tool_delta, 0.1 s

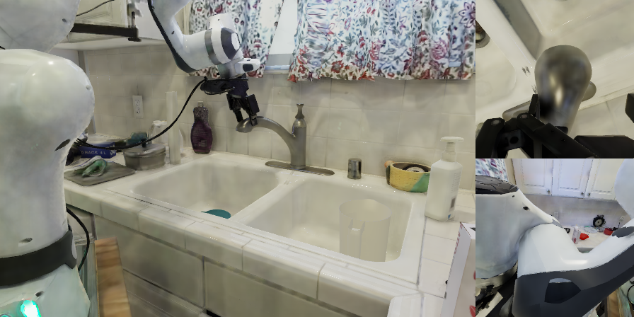R 33 151 1048, 27 95 17, -50 -1 87, 88. Camera 332, 0 25 97, 100 0 0

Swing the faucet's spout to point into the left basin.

R490504479503497502500
